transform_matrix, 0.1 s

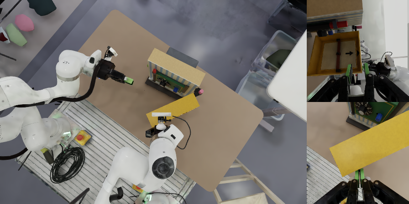R 385 -127 320, 29 22 -93, 60 -80 0, 0. L 477 114 328, 27 -96 -2, 0 -2 100, 27. Camera 361 -111 1267, 11 8 -99, 59 -81 0
right matrix: 0.744 0.603 0.290 0.385 0.562 -0.798 0.217 -0.127 0.362 0.001 -0.932 0.320; gripper: 0.000
left matrix: 0.964 -0.003 0.267 0.477 0.267 -0.018 -0.964 0.114 0.008 1.000 -0.017 0.328; gripper: 0.027

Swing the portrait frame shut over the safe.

right matrix: 0.723 0.621 0.303 0.393 0.575 -0.784 0.236 -0.102 0.384 0.004 -0.923 0.320
left matrix: 0.963 -0.003 0.269 0.477 0.269 -0.019 -0.963 0.114 0.008 1.000 -0.017 0.327
